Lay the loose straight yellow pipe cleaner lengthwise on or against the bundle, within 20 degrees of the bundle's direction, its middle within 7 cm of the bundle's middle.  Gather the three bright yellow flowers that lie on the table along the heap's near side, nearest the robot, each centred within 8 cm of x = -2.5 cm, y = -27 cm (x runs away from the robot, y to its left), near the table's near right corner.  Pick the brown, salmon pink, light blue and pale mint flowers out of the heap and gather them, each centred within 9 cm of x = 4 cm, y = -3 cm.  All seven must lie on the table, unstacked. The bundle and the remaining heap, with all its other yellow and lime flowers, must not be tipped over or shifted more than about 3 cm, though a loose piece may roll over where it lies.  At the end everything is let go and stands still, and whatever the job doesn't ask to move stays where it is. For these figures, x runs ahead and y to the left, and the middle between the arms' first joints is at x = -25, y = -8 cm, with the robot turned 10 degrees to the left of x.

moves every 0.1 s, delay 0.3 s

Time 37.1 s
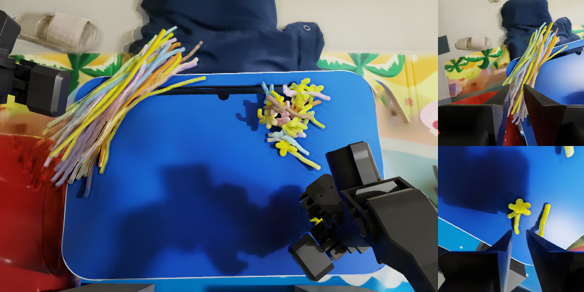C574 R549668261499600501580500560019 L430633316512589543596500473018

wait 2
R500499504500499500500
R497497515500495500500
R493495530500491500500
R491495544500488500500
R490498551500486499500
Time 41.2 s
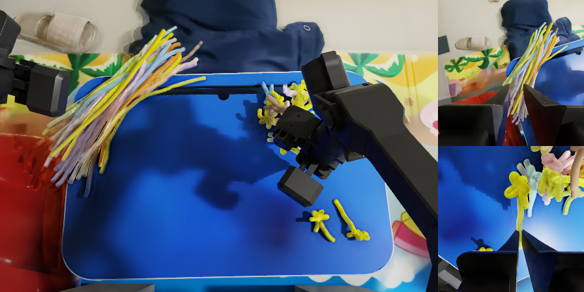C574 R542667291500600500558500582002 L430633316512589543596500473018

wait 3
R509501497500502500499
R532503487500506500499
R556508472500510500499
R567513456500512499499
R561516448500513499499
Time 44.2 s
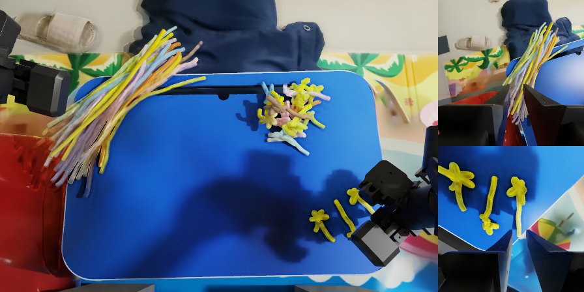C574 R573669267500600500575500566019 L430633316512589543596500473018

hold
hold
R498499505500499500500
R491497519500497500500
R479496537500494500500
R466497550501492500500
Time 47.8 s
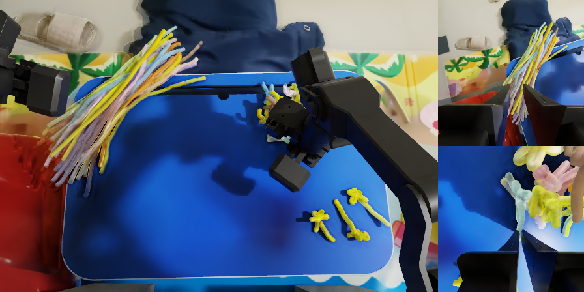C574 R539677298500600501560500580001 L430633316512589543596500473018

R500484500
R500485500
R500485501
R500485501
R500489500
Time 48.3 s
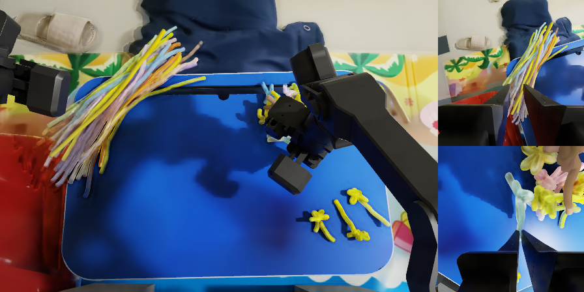C574 R539670297500600500560500580001 L430633316512589543596500473018

R500495500
hold
hold
hold
hold
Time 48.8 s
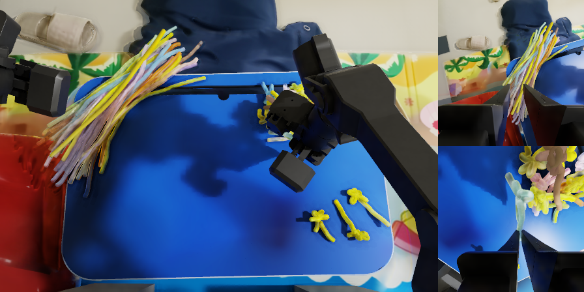C574 R539666297500600501560500580001 L430633316512589543596500473018

R492502497500496500500
R474507488500485500499
R454513475500472500500
R444517464500463500499
R445518458500461500499
R455515460500466500499
R472510472500478500499
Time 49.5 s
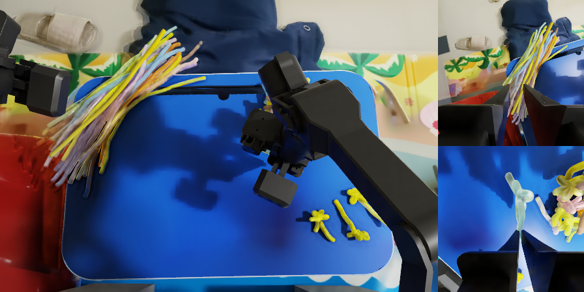C574 R524670289500600501531500595001 L430633316512589543596500473018

R489504488500491500499
R499501497
hold
hold
hold
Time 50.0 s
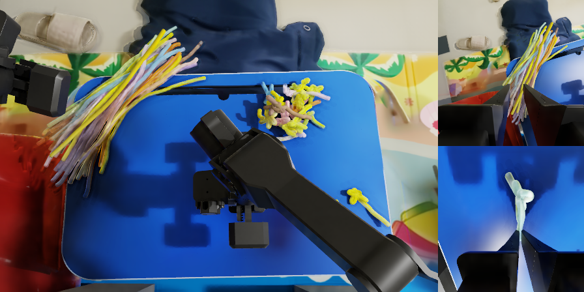C574 R511674277499600500498500600001 L430633316512589543596500473018

hold
R500505499
R499509500
R500509500
R500507500
R500505500500500500518
R500503500500500500518
R501495500499500499516
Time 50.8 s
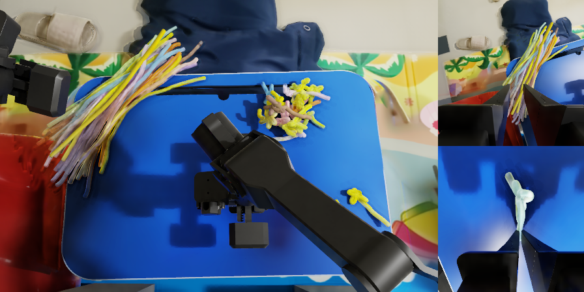C574 R511677277499600500498500600001 L430633316512589543596500473018

R500489500
R499485501
R500484500
R500484501
R500485500
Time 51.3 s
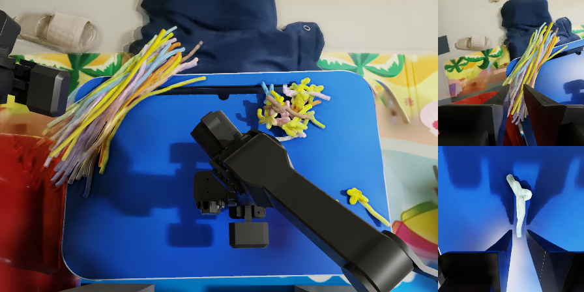C574 R511674277500600499498501600020 L430633316512589543596500473018

R500485500
R499490500
R500497501
hold
hold
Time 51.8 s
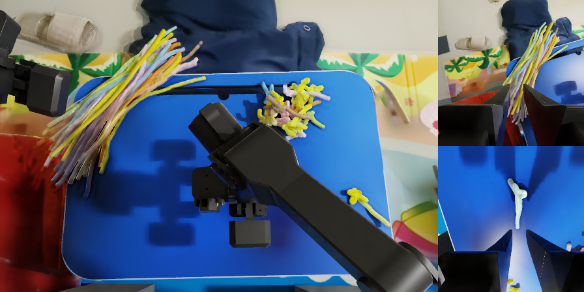C574 R511668277500600500498500600020 L430633316512589543596500473018

R500499504501503501500
R499498514502509501500
R497496529502517502500
R497494543503525503500
R500494553503532504500
R505495559503536505500
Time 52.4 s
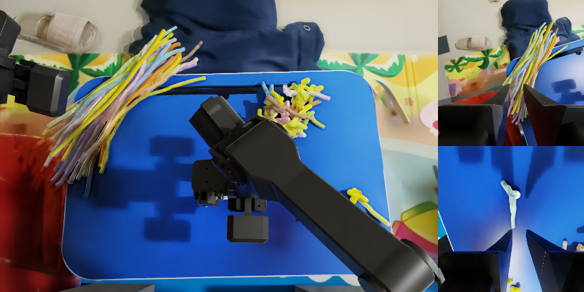C574 R510667285498600502514498599020 L430633316512589543596500473018

R509496563503538506500
R514498564504538506500
R519499561503537506500
R521500554503533506500
R521501545503529505500
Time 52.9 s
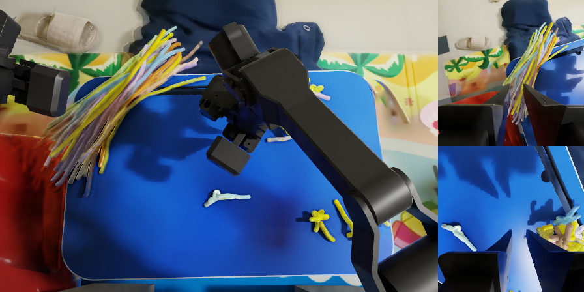C574 R515665315494599511570496572020 L430633316512589543596500473018

R517502533502522504500
R511501520501513502500
R505500508500505501500
hold
hold
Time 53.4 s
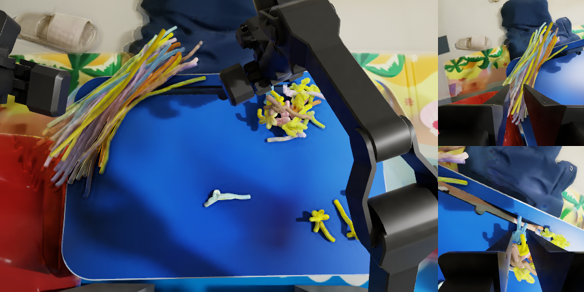C574 R523666332493598517592499540020 L430633316512589543596500473018

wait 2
R499506501
R497512502
R497516503500501500500
R497515502
R498509501
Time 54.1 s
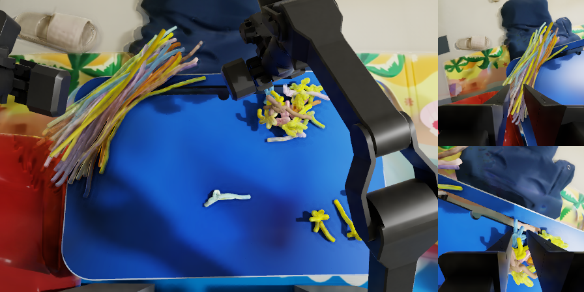C574 R522669332493598517592500540020 L430633316512589543596500473018

R499509501
R499512502
R500514502
R499511501
R500510502
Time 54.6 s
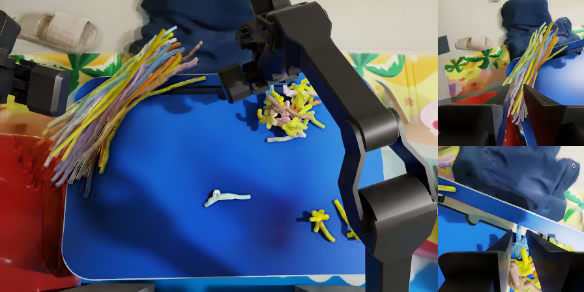C574 R521674333493598517592500539020 L430633316512589543596500473018

R500506502500500500481
R500503500500501500481
R500500499500501500494
hold
hold
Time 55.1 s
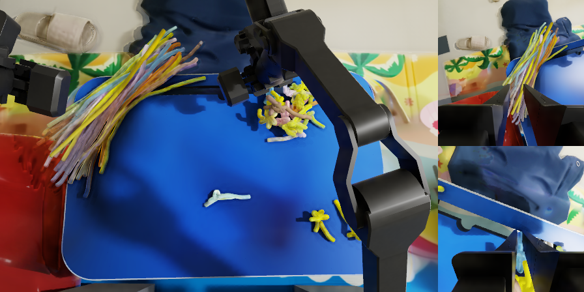C574 R521678334493598517592500539002 L430633316512589543596500473018

hold
R501499505
R501498511
R500497515
R500497515
R500497515
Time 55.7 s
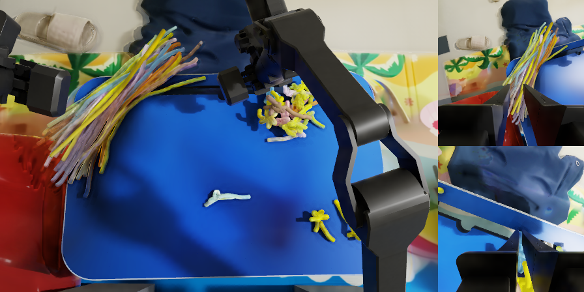C574 R521678336493598517592500538002 L430633316512589543596500473018

R500497510
R501493503
R500488500501499500499
R500484500502499500499
R499483501503500501499
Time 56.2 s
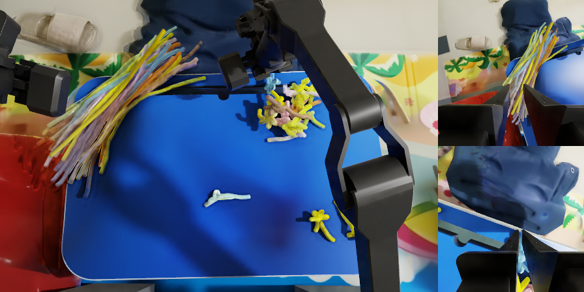C574 R521676341494598517592500538002 L430633316512589543596500473018

R500485500
R500485500
R500489500
R499489500502500501499
R500488500
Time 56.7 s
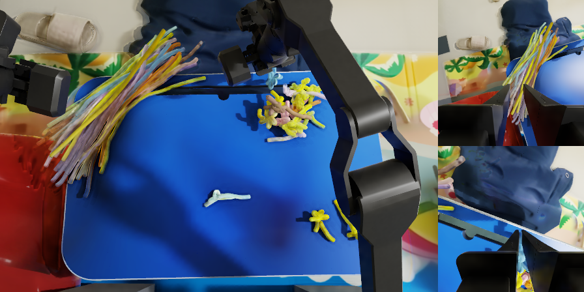C574 R521669341493598519592499539002 L430633316512589543596500473018

R500484500502500501499
R500484501
R499484501502500500499
R500483501503500500499
R500490500
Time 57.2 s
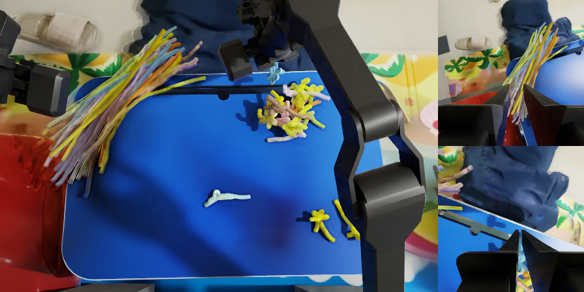C574 R521662341492597522592499539002 L430633316512589543596500473018

R500496500
hold
hold
hold
hold
